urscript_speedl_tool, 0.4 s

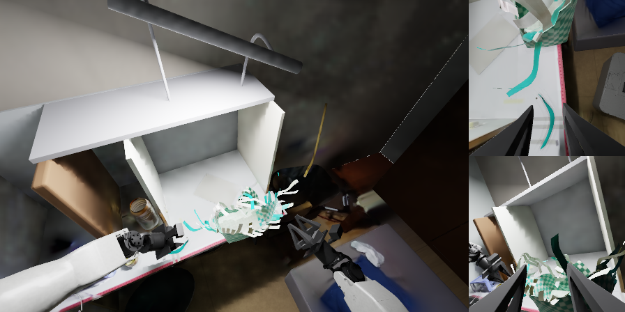R 198 659 297, -68 -26 68, 60 33 73, 49. L -211 806 298, 51 78 36, 36 18 -92, 36. Base. Camera 958, 0 74 67, 100 0 0

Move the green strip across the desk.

speedl(in_tool([0.014, -0.050, -0.042, 0.58, 0.34, -0.01]), a=5) # right
rq_move(115) # right
speedl(in_tool([-0.082, -0.003, 0.062, 0.09, -0.10, -0.22]), a=5) # left
rq_move(148) # left
set_base([0.000, 0.000, 0.000])
